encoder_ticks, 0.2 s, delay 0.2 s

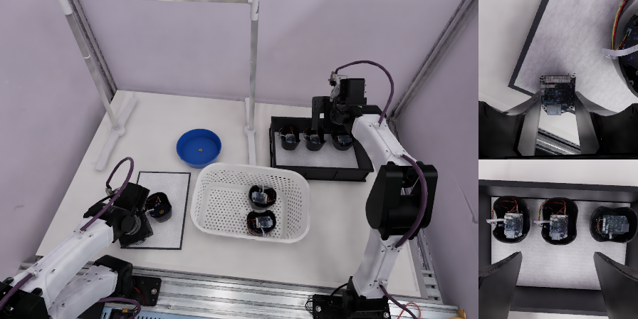R joints 6 114 97 -28 -1 0, 526 -243 165, 71 8 -70, 12 -99 0, 78. L joints -12 52 23 -46 -17 -41, 144 301 28, 31 21 -93, 53 -85 -1, 36. Camera -128 1 874, 56 3 -83, 9 -100 3
2120,3346,3157,1733,2038,2051,78,1915,2638,2314,1527,1860,1582,36

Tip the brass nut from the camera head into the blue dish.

2120,3346,3157,1733,2038,2051,77,1912,2624,2350,1475,1859,1579,52
